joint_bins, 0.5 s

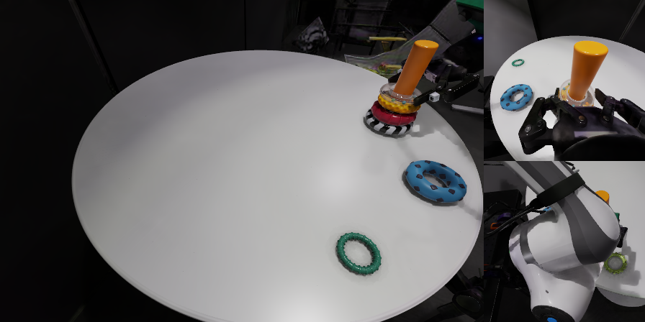R joints 5 32 -29 -118 78 100 33, 562 -3 89, 21 84 -51, 97 -25 0, 85. Camera 282 515 359, 63 -28 -72, -42 -91 -1

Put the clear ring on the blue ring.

132 104 122 118 116 128 138 167
